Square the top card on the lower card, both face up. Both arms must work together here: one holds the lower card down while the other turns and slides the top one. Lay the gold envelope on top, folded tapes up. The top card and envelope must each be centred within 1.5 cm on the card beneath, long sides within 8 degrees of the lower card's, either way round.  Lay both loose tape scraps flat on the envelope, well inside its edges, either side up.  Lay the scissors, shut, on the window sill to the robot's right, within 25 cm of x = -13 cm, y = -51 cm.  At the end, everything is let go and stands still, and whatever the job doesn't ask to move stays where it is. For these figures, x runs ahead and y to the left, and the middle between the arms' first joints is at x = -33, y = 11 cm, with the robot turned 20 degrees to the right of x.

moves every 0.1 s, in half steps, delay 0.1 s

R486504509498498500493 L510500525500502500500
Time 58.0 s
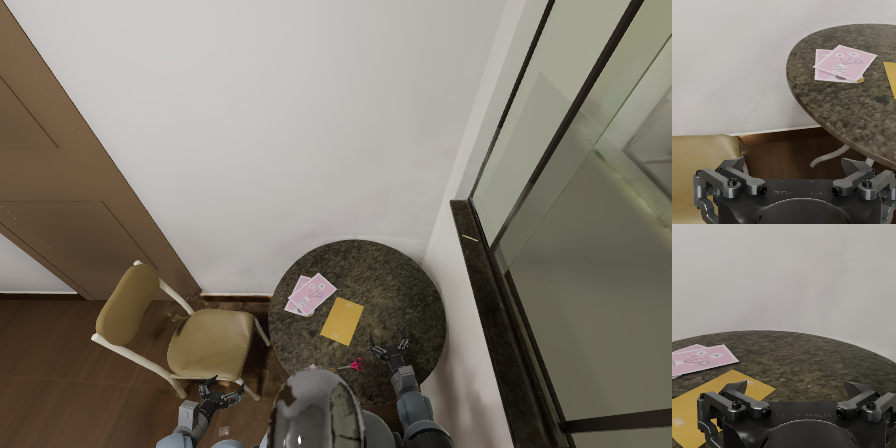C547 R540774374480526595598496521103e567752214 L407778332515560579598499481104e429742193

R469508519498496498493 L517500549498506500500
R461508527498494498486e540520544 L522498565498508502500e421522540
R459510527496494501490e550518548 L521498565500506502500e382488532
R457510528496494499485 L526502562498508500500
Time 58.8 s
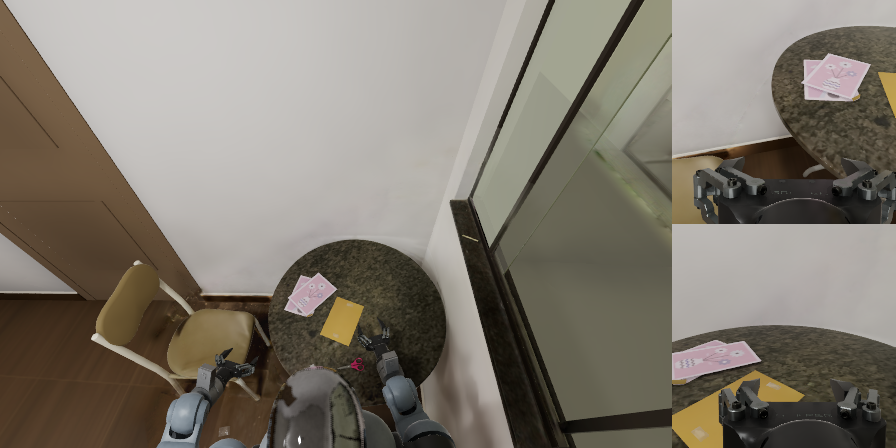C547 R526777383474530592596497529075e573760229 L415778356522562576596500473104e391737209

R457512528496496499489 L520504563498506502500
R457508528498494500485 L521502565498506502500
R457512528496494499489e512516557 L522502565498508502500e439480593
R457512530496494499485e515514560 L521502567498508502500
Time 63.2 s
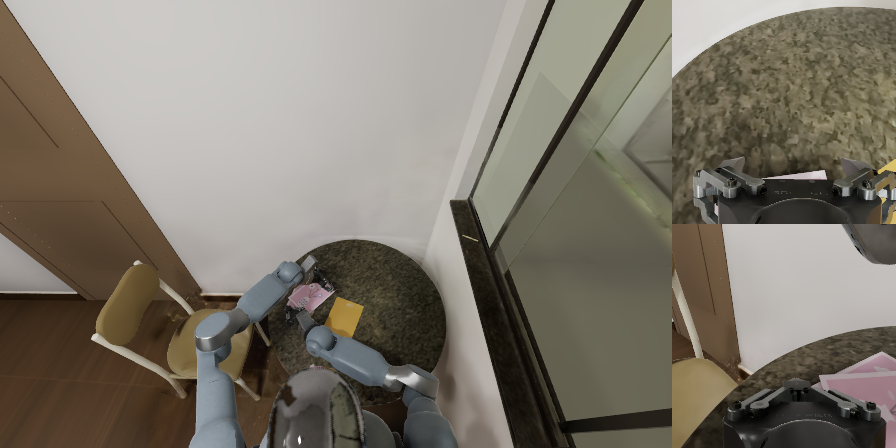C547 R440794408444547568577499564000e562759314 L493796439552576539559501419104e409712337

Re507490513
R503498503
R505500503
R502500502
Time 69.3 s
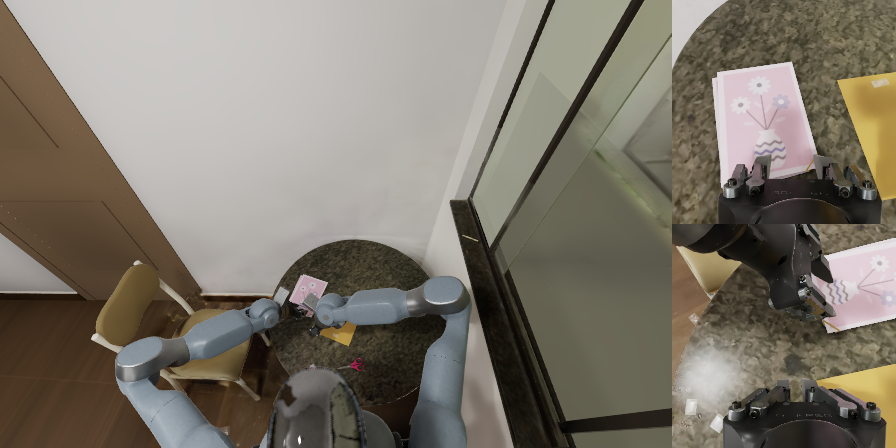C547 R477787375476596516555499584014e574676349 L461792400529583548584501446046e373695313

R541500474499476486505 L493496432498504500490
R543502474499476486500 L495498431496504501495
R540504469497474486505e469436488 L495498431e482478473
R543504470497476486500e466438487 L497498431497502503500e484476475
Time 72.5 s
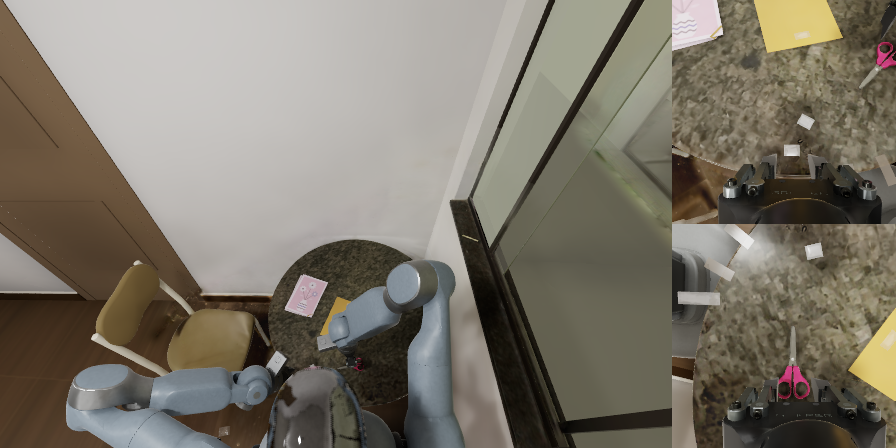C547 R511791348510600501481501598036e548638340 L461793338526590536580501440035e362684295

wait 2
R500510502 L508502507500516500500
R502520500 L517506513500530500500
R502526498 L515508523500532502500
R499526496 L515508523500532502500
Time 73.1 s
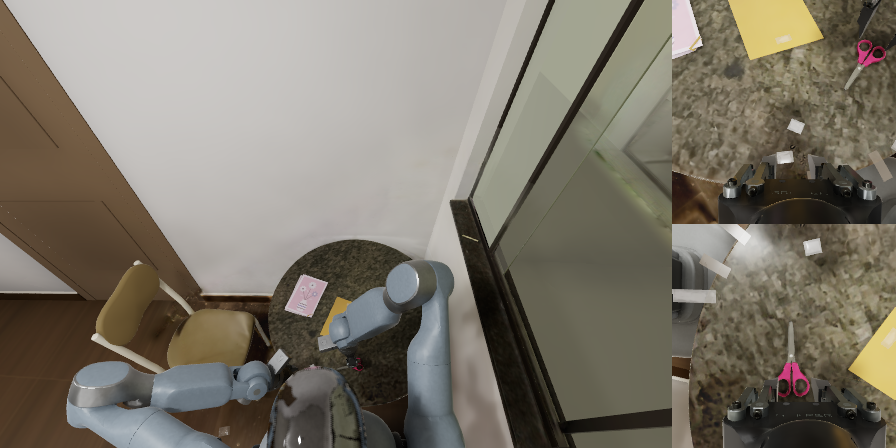C547 R512793348510599501481501598036e548640341 L464794339531590532570501429035e363683297

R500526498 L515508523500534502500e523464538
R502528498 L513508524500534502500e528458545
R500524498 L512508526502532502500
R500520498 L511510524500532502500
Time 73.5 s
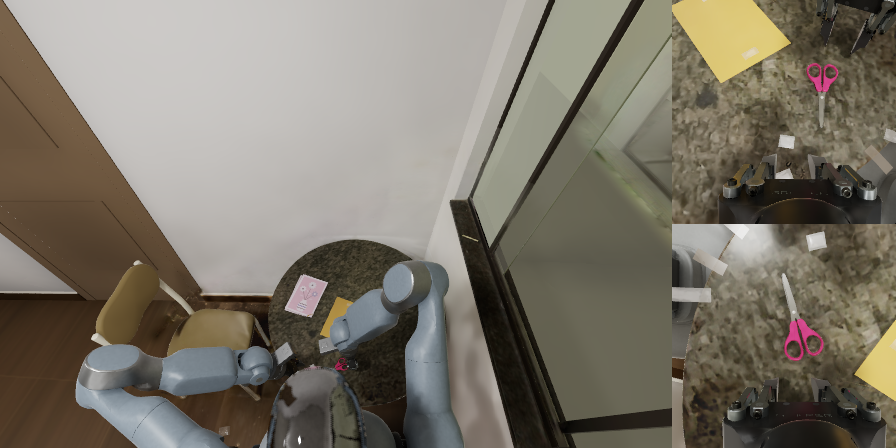C547 R512798348510599501481501598036e547644344 L469795342538590523550501413035e367677305

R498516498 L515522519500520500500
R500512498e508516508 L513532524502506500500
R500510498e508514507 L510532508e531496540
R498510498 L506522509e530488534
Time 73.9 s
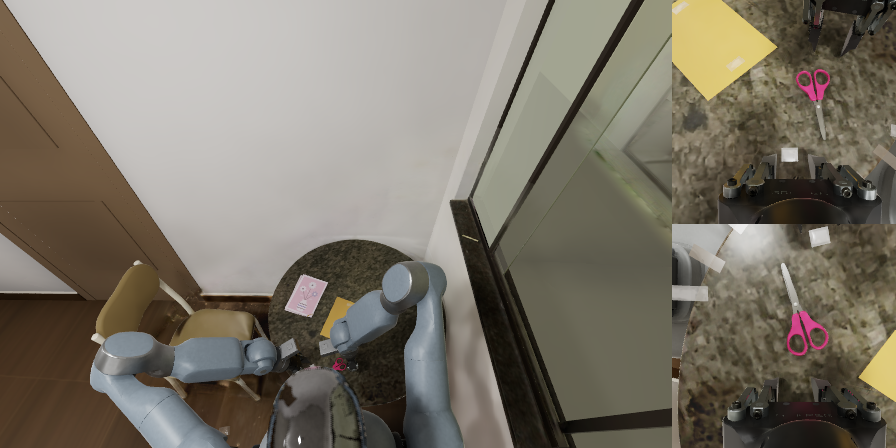C547 R512801348510599501481501598036e547647345 L472799345541589518538500408035e372676312

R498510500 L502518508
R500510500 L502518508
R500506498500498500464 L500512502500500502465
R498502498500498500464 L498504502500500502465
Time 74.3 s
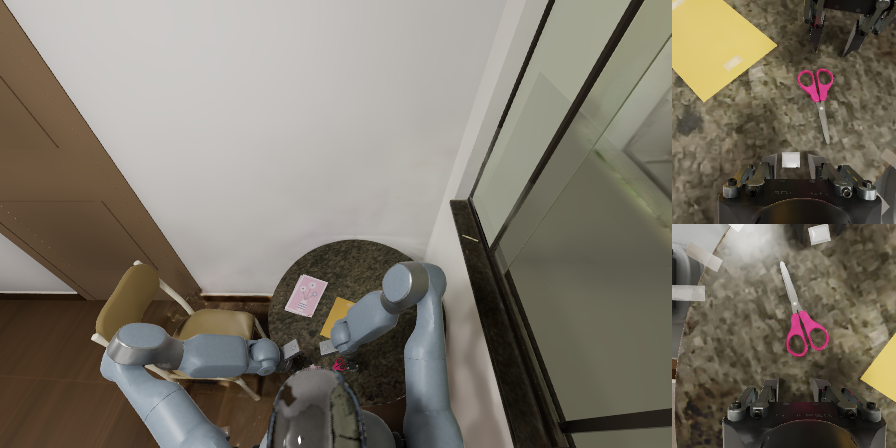C547 R513803348510599501481501598030e547648346 L474802347541589518538501408029e376676317

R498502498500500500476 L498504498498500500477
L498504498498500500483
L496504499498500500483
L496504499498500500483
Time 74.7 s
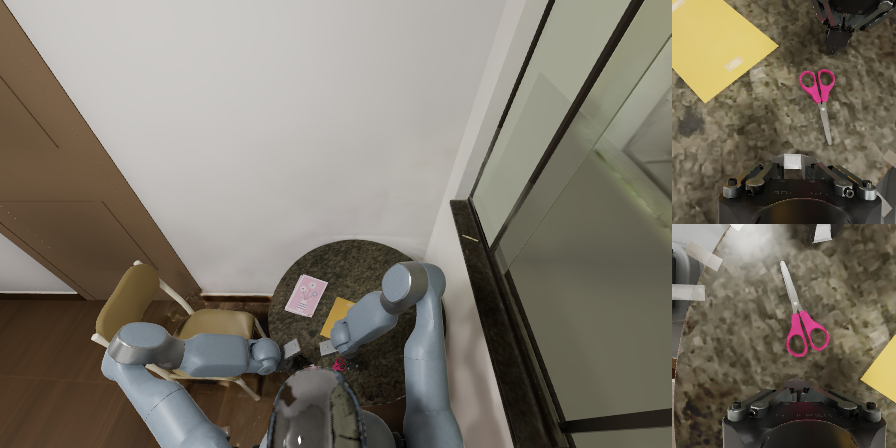C547 R513803348510599501481500598000e547648346 L474803347541589518538501408019e376676317

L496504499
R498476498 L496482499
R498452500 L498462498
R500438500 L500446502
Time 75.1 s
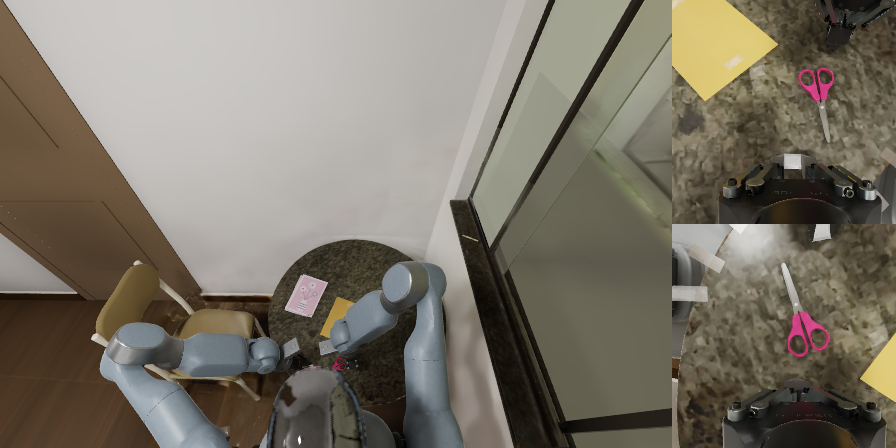C547 R512800348510599501481501598000e547646345 L473801346540590517538500408019e376674316

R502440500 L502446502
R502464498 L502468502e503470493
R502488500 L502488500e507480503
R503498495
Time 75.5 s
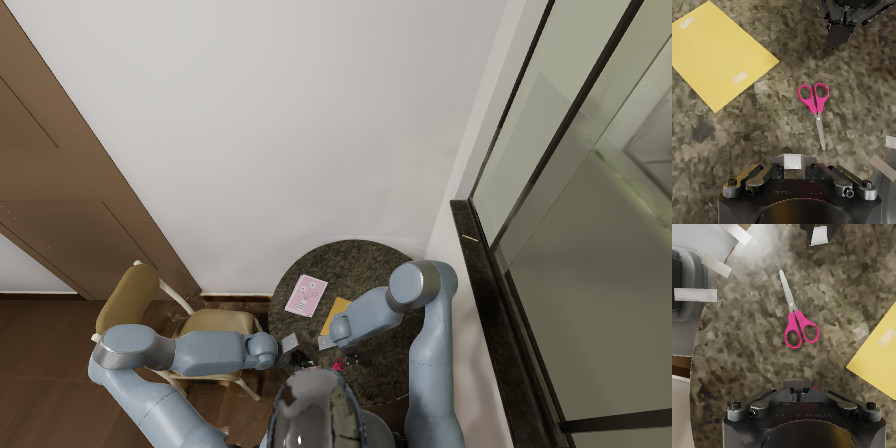C547 R512791348510599502481500598000e550638340 L473793347541590517538500408019e375669313

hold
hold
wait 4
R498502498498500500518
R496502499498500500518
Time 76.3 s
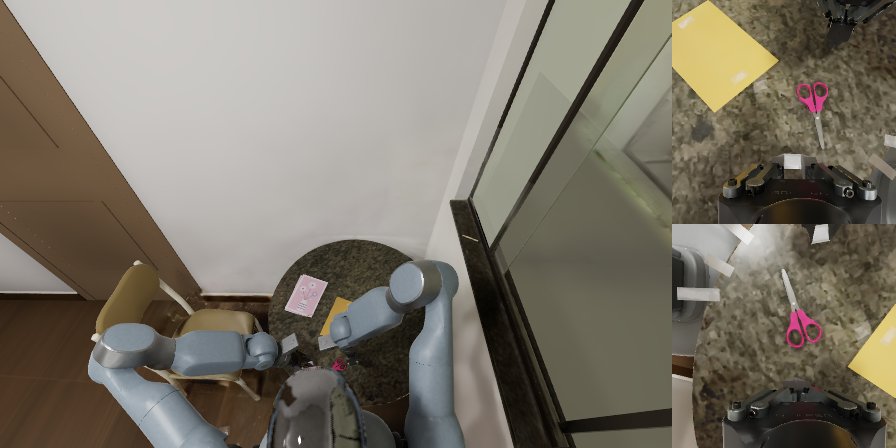C547 R512791348510599501481501598001e550638340 L473793346541590517538500408019e375668313

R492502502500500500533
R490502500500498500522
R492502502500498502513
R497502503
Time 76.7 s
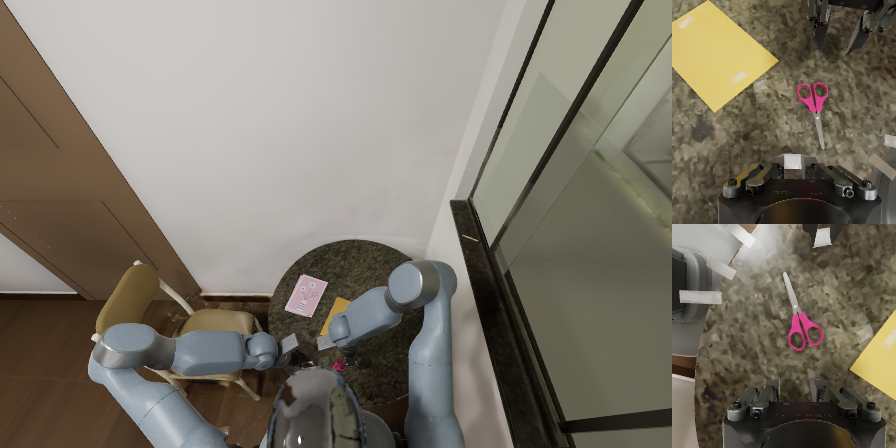C547 R511791347510599500481501598034e549638340 L473793346541590517538500408019e375668313

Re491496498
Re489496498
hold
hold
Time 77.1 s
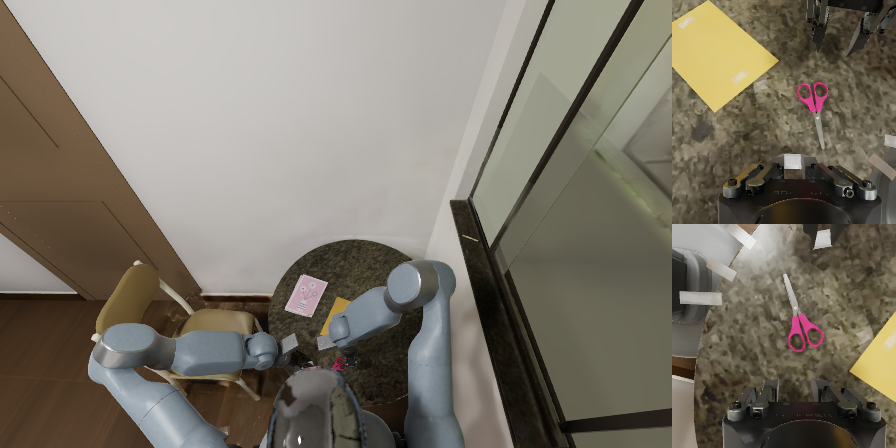C547 R511791347509600500481501598035e548638340 L473793346541590517538500408019e375668313

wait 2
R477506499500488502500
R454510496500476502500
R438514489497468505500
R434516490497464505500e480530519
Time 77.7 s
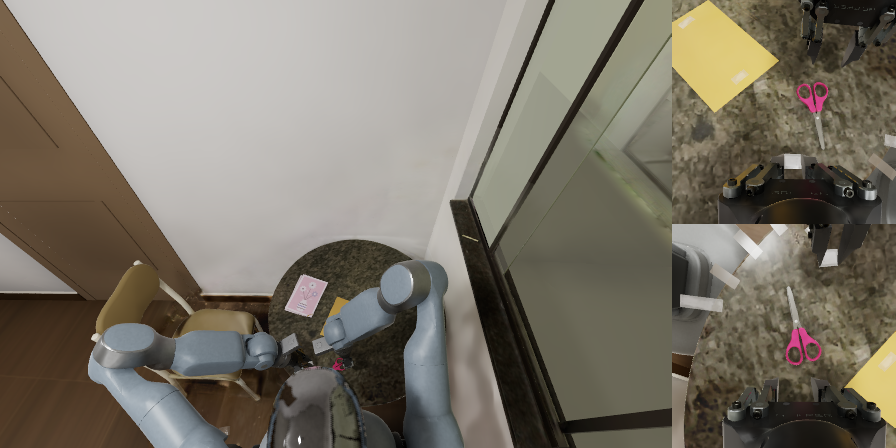C547 R505792347508600502469501595035e544640341 L473793346541590517538500408019e375668313

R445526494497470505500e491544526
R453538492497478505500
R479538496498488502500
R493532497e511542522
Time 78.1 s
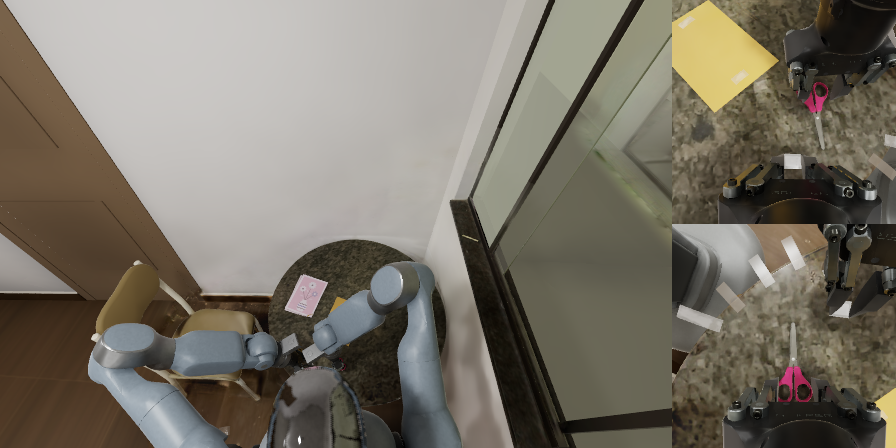C547 R495798346504600502451501587035e540647345 L473793346541590517538500408019e375668313

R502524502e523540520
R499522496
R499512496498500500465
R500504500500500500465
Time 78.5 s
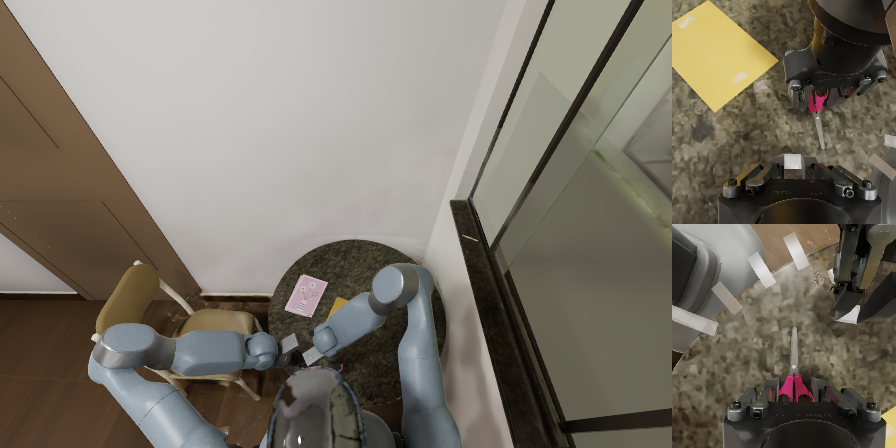C547 R495803346504600502450501587030e542652348 L473793346541590517538500408018e375668313

R500500498500500500477
R500500498500500500481
R502502498500500500481
R502502498500500498481
R502476498
R500452498
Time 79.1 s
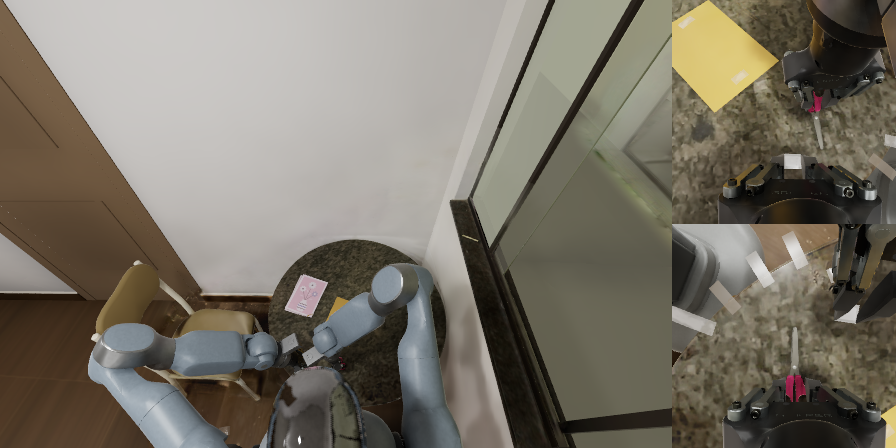C547 R495802346505600502450501587021e542652348 L473793346541590517538500408018e375668313

R497438503e533460482
R500440500e535462482
R500466500
R500488502
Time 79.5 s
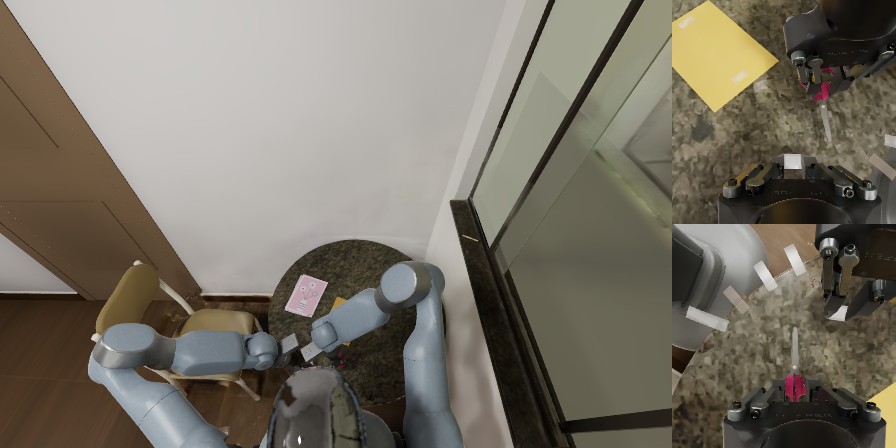C547 R495792346505600502450501587021e546646345 L473793346541590517538500408018e375668313

hold
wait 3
R521482512 L513500520502498500490
R542464523500498498490 L525502540502496498490
R531470522 L519502533
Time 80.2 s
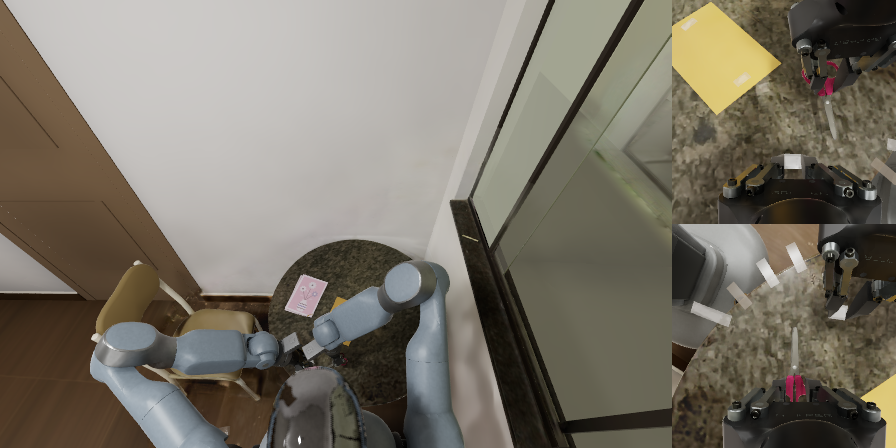C547 R498789347505600501450502586021e548643343 L475792349541589518539501408018e376668315

R531470520501498496490 L513502530
R542464522499494494490 L519502531502498498490e526492525
R548456532 L521502538e529492528
R531470522 L510504526
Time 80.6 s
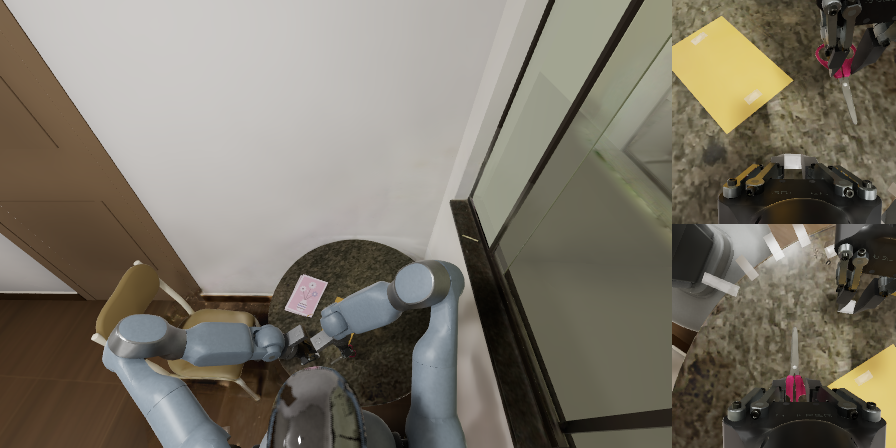C547 R506782352508600501447503585021e553636338 L479793355542588519540501409018e381668319

R533470521502498498490 L515502530502498498490
R544462523499496494490 L519502533
R550454532501496494490e545478474 L523502538502498498490
R532468526e540492485 L514502528
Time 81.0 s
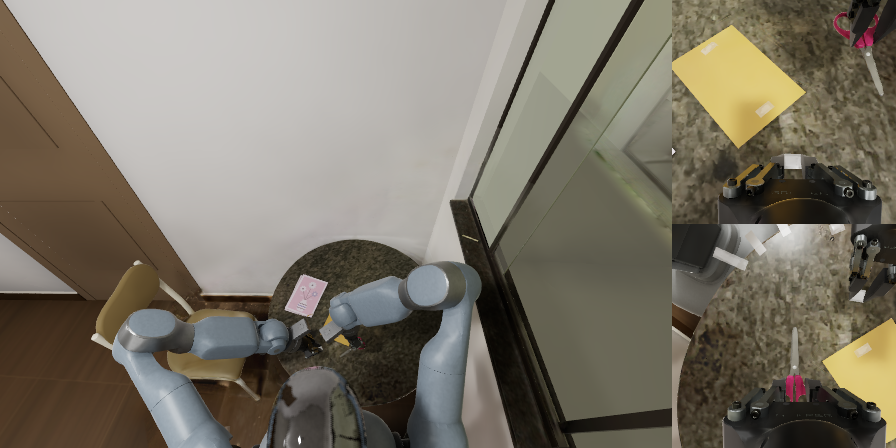C547 R514774356511599501445506584021e558630333 L482793361543588521541501409018e384668323

R529470522 L514504526502498498490
R541462526500496498490 L519502533e523500520
R550454534501496496490 L525502538502498498490e528500523
R532468526 L514502528
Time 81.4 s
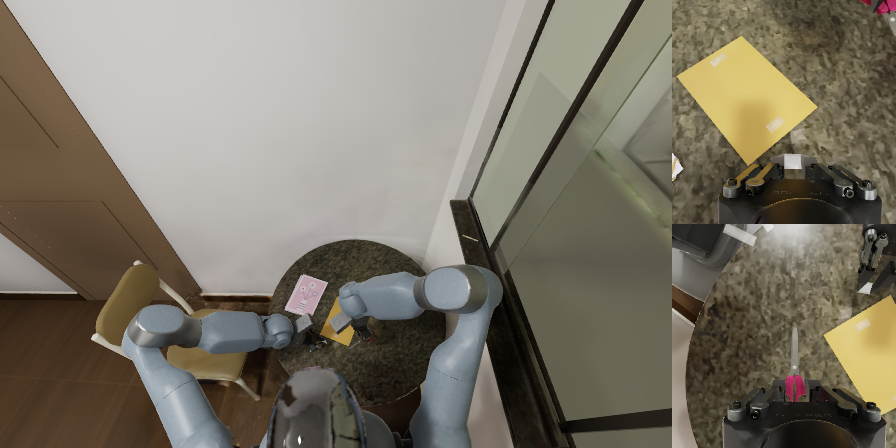C547 R523767361513599501443507582021e566627328 L486793367544587522543501410018e388669326

R532468526502500498490e531496485 L514502528500498498490
R541462526501498496490e537496482 L520502535500498498490
R544454533501498496490 L524502542502498498490
R546454533501496496490 L527504549502496498490
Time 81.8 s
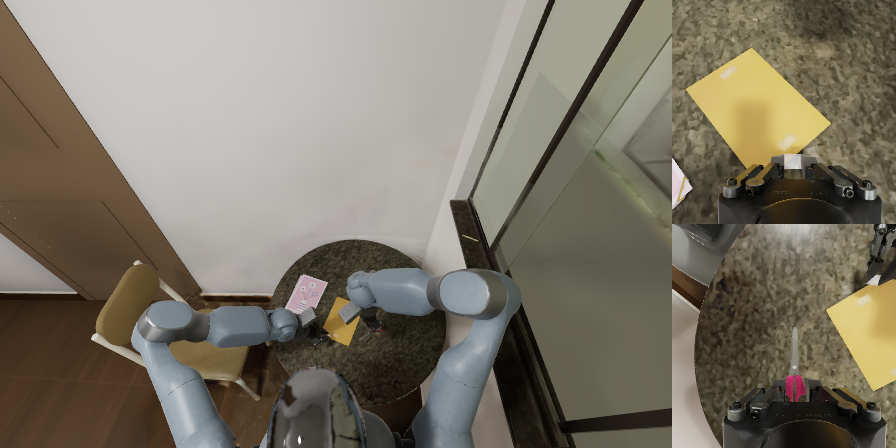C547 R531760366516599501442509581021e571625324 L490793373545586523544501410018e392670329

R549454536501496496490 L532504554501496496490
R530470524 L523500538
R530470524e523498485 L519502539502496498490
R542462525502498498490e529498481 L529504549502496498490
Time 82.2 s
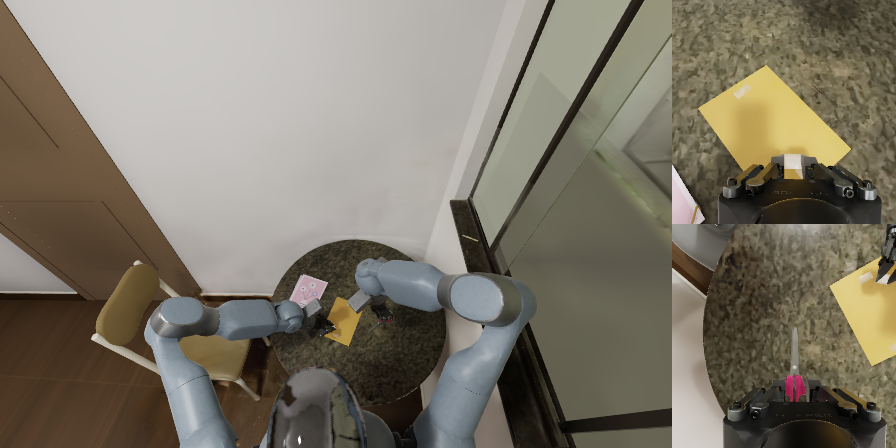C547 R539752371519598501440510579021e575622319 L495793382547585525546501411018e396673333

R530470524 L524502536
R528470523502498498490 L521502538502498498490
R542462525499496496490 L529504547501496496490
R532470524 L523502538e515522511
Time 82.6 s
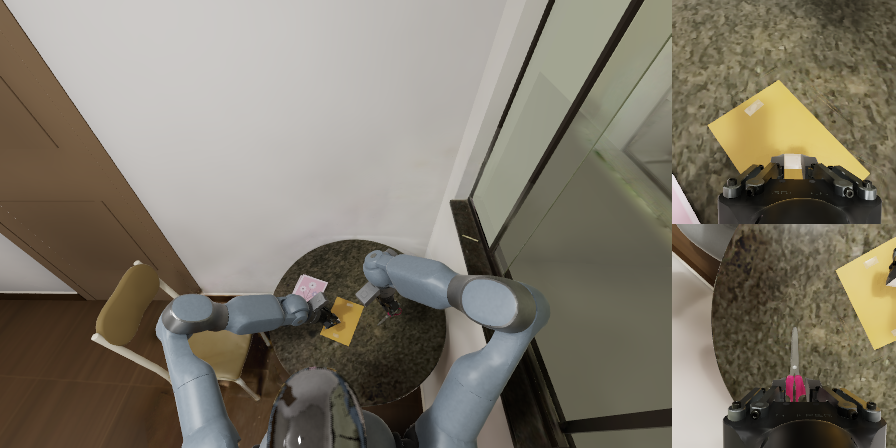C547 R546746374521598502439512578021e579621316 L500794390548584527548501412018e401675336

R530470524502498498490 L514520526e512530510
R542462525501496494490 L511540522500498498490
R532470524 L509532514
R529470522502498498490e514500491 L504522507
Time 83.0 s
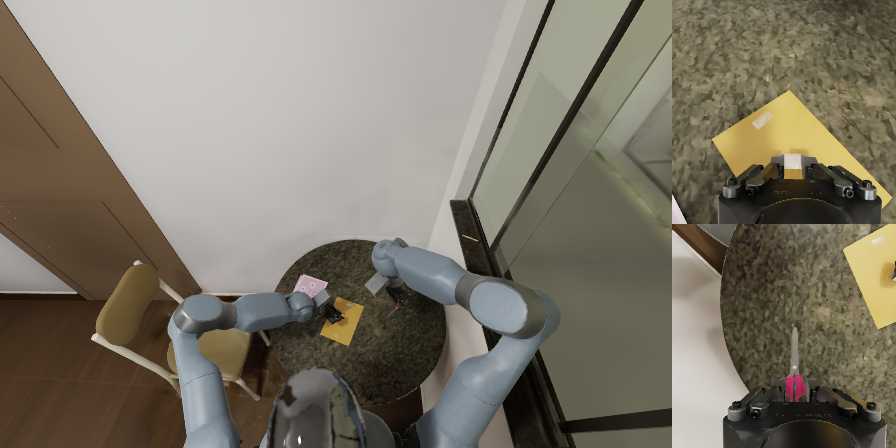C547 R554739379524597503438513577021e581620313 L503798395549583528549501413018e404680339

R542462525499496496490 L503520503
R530468524 L502518498
R531468522502498498490 L500510500500500500517
R544462523501496496490 L500502502500500500517
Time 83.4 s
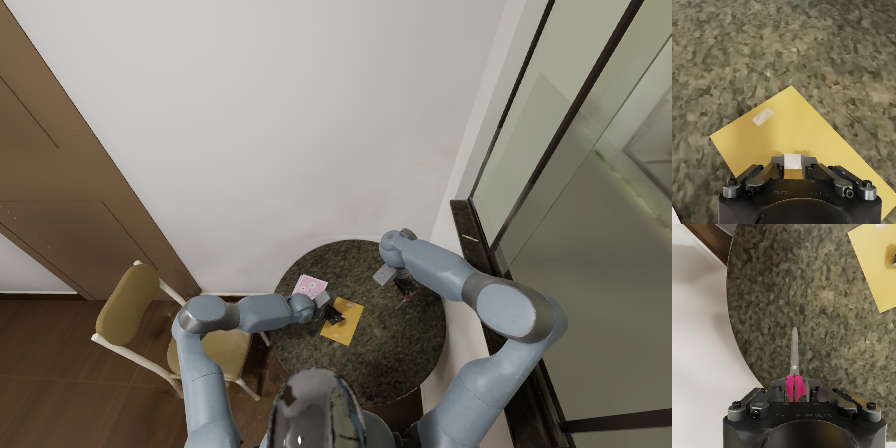C547 R561733383526597503436515575021e583620311 L504801396549583528549501413019e405683339

R533470521e491488488 L500502500500500500513
R533468519502498498490e485486489 L488482490
R544458525499496496490 L476464483
R556448531501498496490 L467460470500498502500
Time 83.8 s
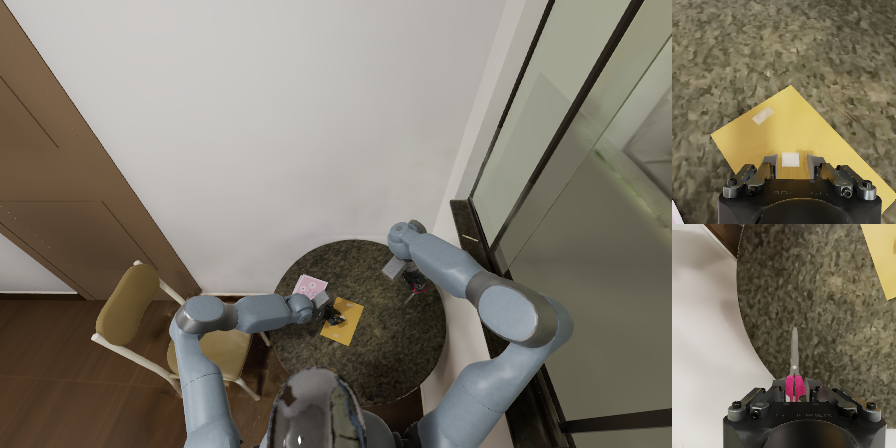C547 R568727386528596503434517573021e582618309 L502799395549582528550501413033e403682338

R555450529501498496490 L465470454498494502500
R533468517e483486489 L479486462e467494481
R532470515e479482488 L481492459497496503500e469498480
R545458517501498496490 L473492453498490502500
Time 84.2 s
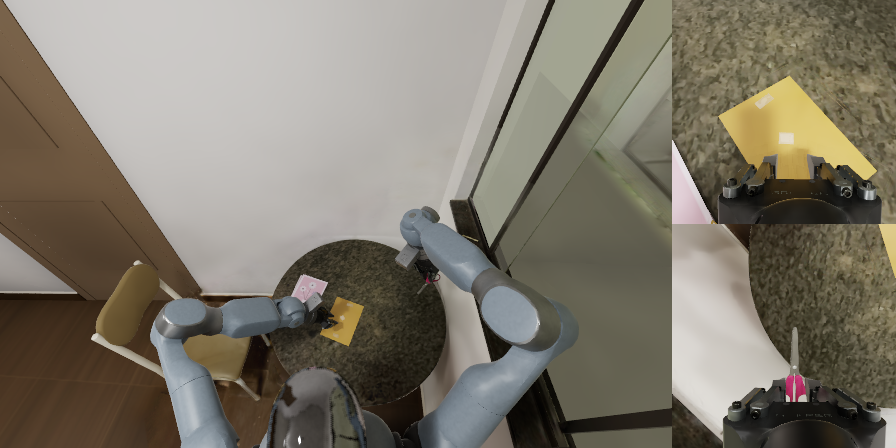C547 R577719390530595503433519572021e582617307 L495794389546583530553501415033e395677333

R536468517 L481494459498494500500
R532472514 L482494457496496501500
R539468510502498498490e487488488 L471490451497492503500
R548462512502498498490e485486487 L462492439497490503500
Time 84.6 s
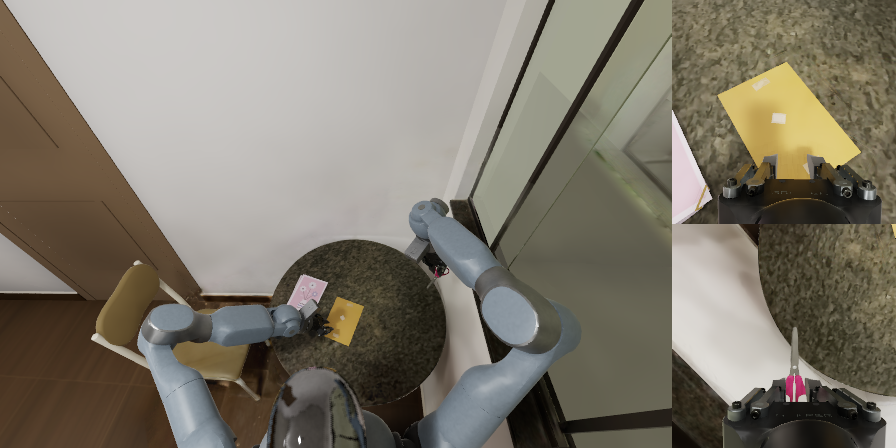C547 R585713392532595503433520571021e582616305 L490792381543584532558501419033e389676329

R541464511501498496490 L465494434497492503500
R543472509 L465496436497492503500
R541476507502498498490 L465496436498492502500
R542480505 L465500436498492500500
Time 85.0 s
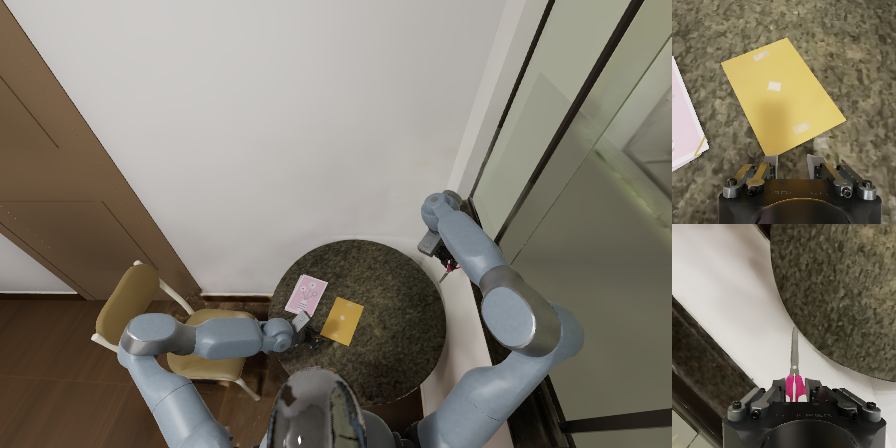C547 R594707394534594504432522570021e581615303 L482791370539586534564501423033e381675322

R542482503e503498493 L467500436496492501500
R544486503e503498495 L464500438497490503500
R544486505 L466500440497488503500
R544492505 L466504438495486503500
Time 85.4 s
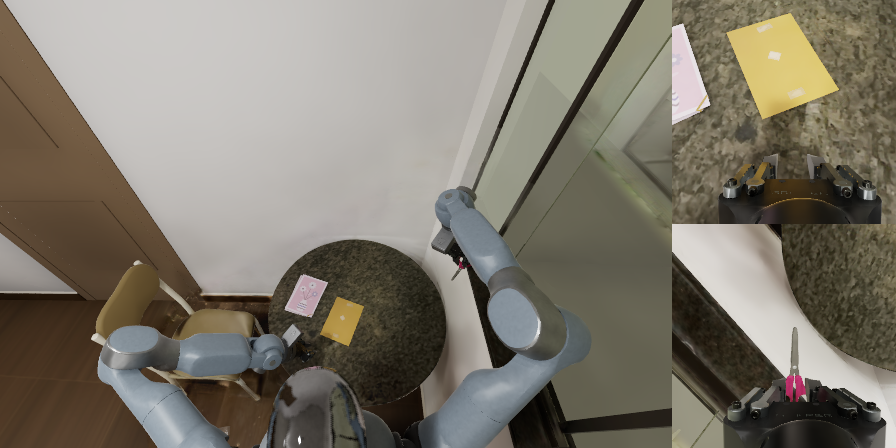C547 R603704394535594504432522570021e583615302 L473792358534587535570501429033e374675314

R544496503 L468504439497488503500
R525498501 L483502461498494500500
R521498502 L486502466498496500500
R521498504 L479502470498494502500
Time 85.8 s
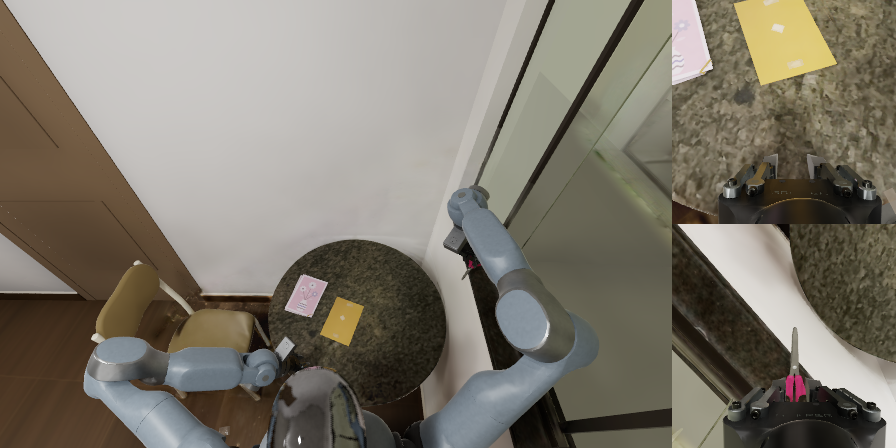C547 R610703394535594504432522570021e586616301 L468792349530588536575501434033e369676308

R523498501 L480502465498494500500
R515498503 L489500476498496500500
R513498501 L489502480498496500500
R513498501 L490500484
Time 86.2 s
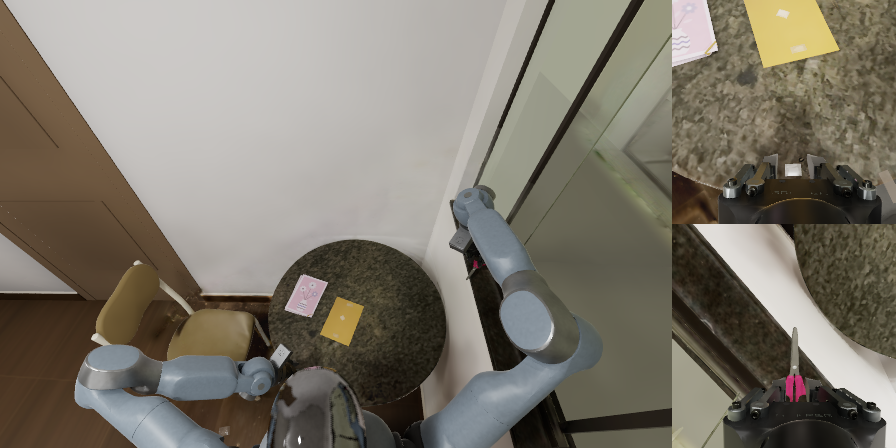C547 R613703394535594505432522570021e587617301 L464793343528589536578501437033e367677303

R511500502 L490502484500496500500
R509498504 L493500487
R509498502 L495502487
R509500502 L494502489498498500500
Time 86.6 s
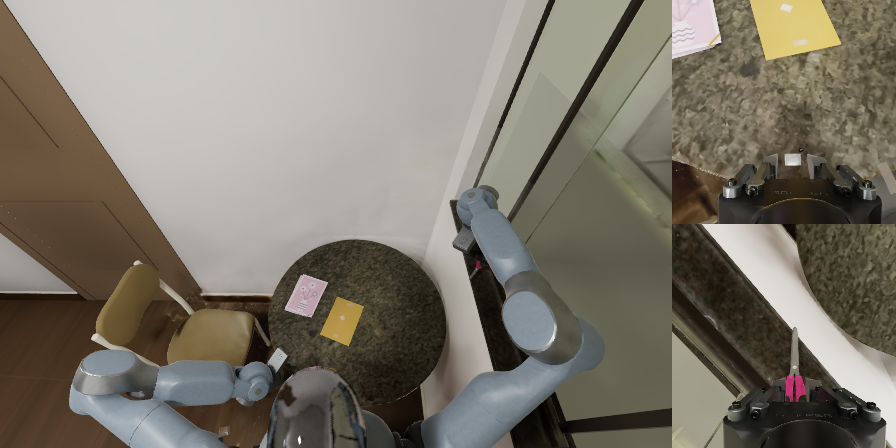C547 R616703394535594505432522570021e588617301 L462793341527589536579501439033e365678301

R507500503 L494502489
R507500503e512508499 L495500489
R504500501e512506497 L496500493500498502500
hold
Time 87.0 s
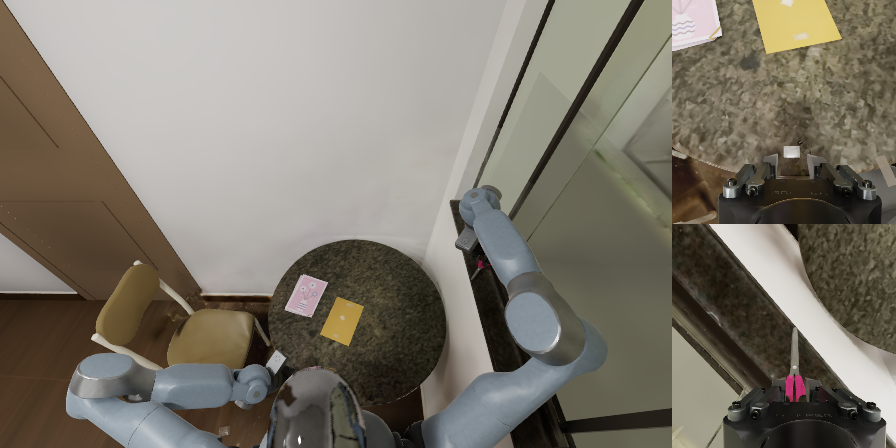C547 R617703394535594505432522570021e590618301 L461793339526590536580501440033e364678299

L503500497
hold
hold
R500508502 L507520505
R498520502 L511542514
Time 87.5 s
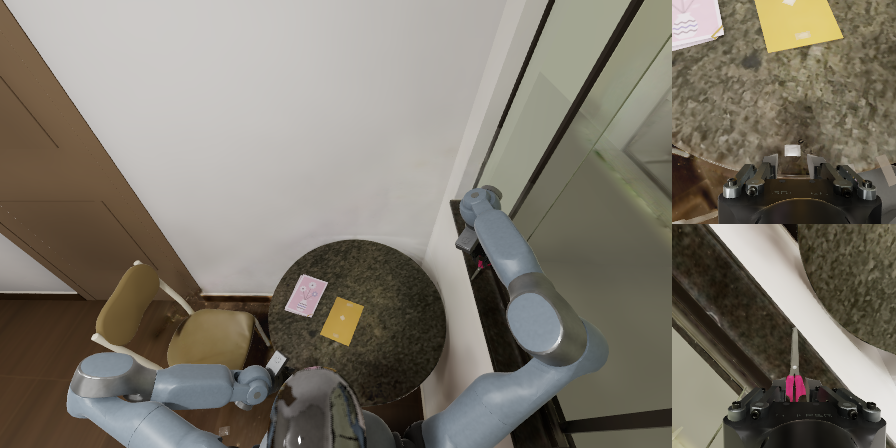C547 R617703394535594505432521570021e590619301 L461794339526589536580501440033e365678301

R496524501 L506544517
R496524499 L501536516
R498518498 L503524512e506520511
R498516498 L502520510e504518507
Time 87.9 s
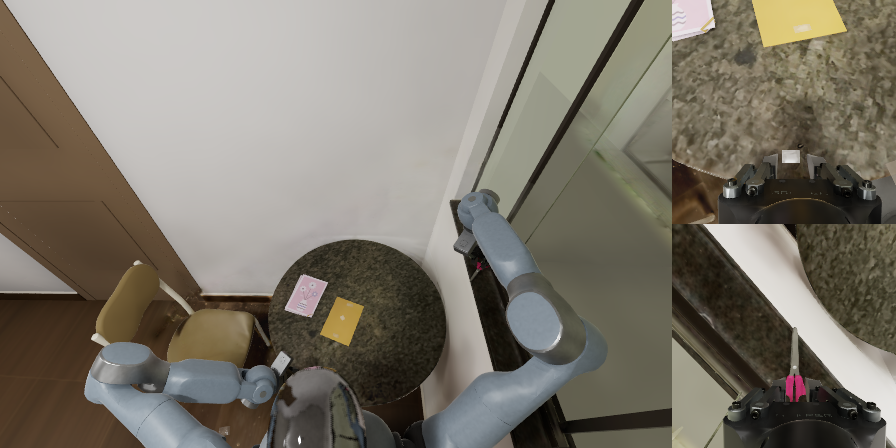C547 R617707394535594505432521570021e591619301 L463801341526590536580501440033e368682307

R498510500500498500517 L499512506500500500467
R498506500500498500517 L497506503500502500467
R498504498500500500514 L496502499498502500478
L494502499498500502482
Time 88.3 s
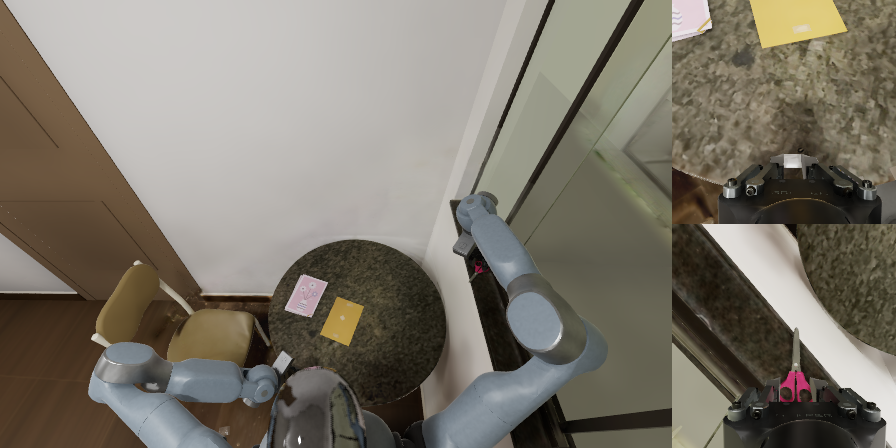C547 R617708394535593505432522570034e591620301 L464803342527589536579501439019e369684308

L494502501500498502482
L496502501500498500482
hold
R494482501 L498482498
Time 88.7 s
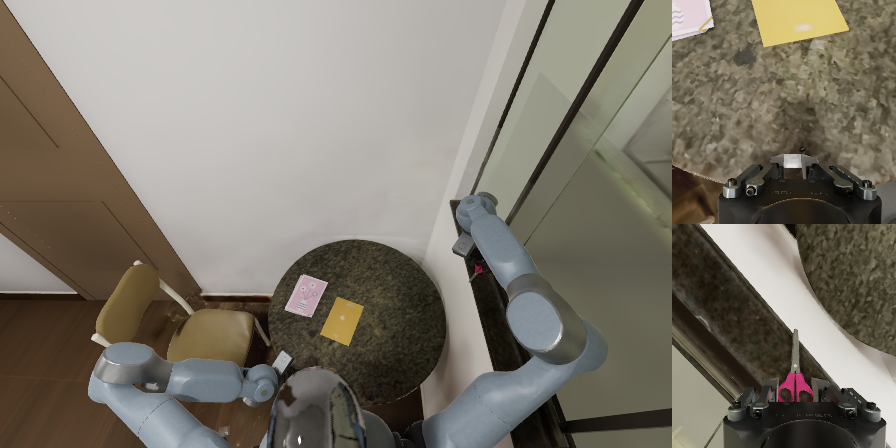C547 R617709394535594505432522570036e591619301 L464803342526589536580501440019e368683307

R490462500 L498460498
R491448504 L500446502
R489448505 L503444503
R495468503 L503466503
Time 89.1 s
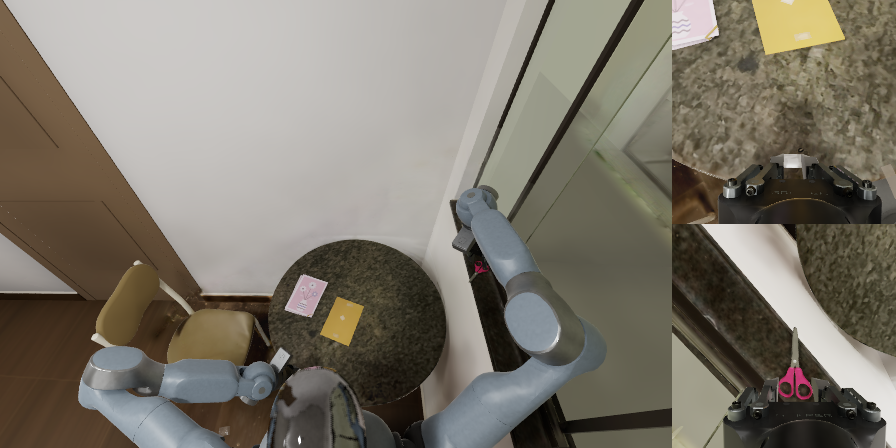C547 R615702394535594505432522570036e589618301 L463795341526590535580501440019e367680304

R498486502 L503488503
hold
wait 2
R482500502 L513500520
R464502504 L529500537502500500490
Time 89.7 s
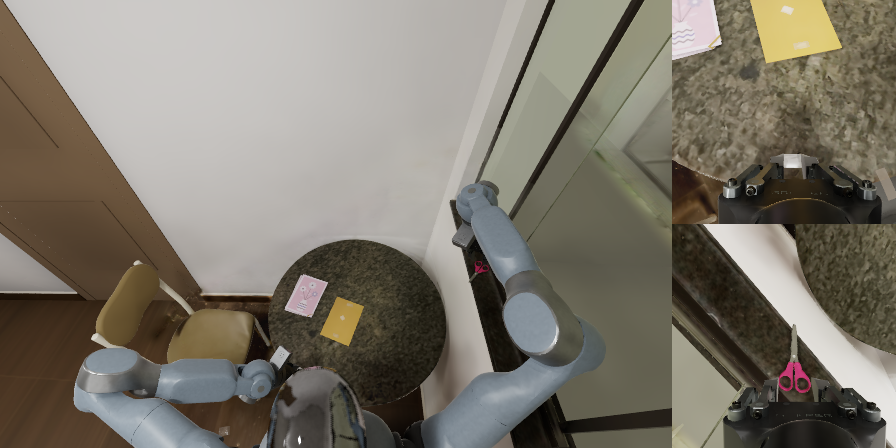C547 R614699394535594505432521570036e588617300 L464793342526590536580500440019e367679304

R452504504 L539500555506500499490
R449508501 L539502555505500497490
R447508501 L539502557e527520539
R447510503 L539502557503498497490e527524537
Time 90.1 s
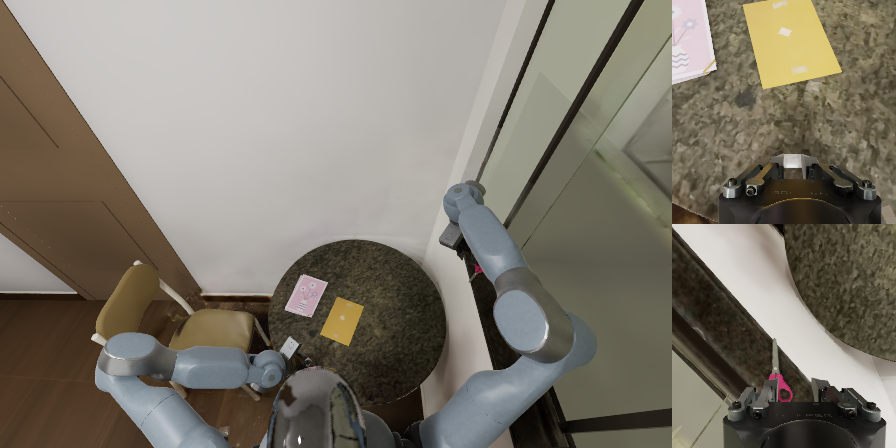C547 R604700395535594506432521570036e583615302 L472792351528588538580501439019e373679313

R447516503e462488514 L542502558505498497490
R447518503e462490514 L539504557
R451522503497504503500 L539502557503500497490
R451528503498510509500 L540502559505500497490
